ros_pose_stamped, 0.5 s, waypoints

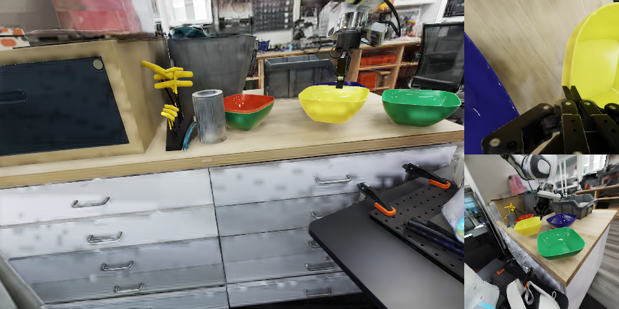R 482 -79 123, -20 30 -93, -52 78 36, 3. Camera -102 584 311, 82 -33 -47, -41 -91 -8
pose: {position: {x: 0.4824, y: -0.0790, z: 0.1229}, orientation: {x: 0.284, y: -0.941, z: -0.176, w: 0.054}}
gripper: {position: 0.0027}

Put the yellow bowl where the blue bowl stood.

pose: {position: {x: 0.5286, y: -0.0860, z: 0.1620}, orientation: {x: 0.003, y: -0.983, z: -0.182, w: 0.003}}
gripper: {position: 0.0004}
